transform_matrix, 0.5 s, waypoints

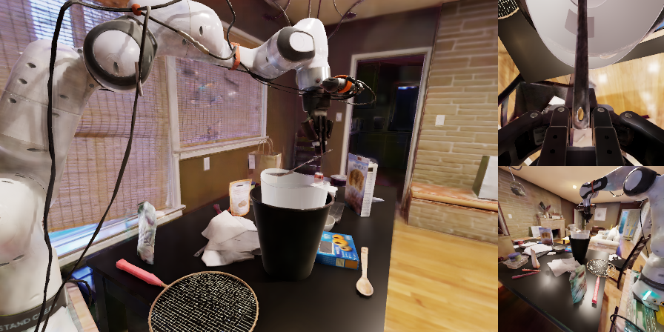R 631 -279 434, -2 -19 -98, 100 -5 -1, 17. Camera 0 -607 532, 70 68 -21, 70 -72 1
matrix: 0.050 0.999 -0.017 0.631 0.980 -0.052 -0.194 -0.279 -0.195 -0.007 -0.981 0.434; gripper: 0.017

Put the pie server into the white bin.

matrix: 0.057 0.998 0.017 0.651 0.796 -0.035 -0.604 -0.246 -0.602 0.048 -0.797 0.278; gripper: 0.000
